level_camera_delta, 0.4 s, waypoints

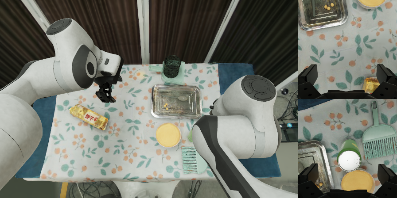R 225 680 186, 0 100 3, -23 3 -97, 85. L -131 663 322, 27 96 -6, -22 0 -98, 85. Camera 911, -1 92 39, 100 1 0

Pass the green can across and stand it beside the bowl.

R510488494497497500501 L500500500500500500501
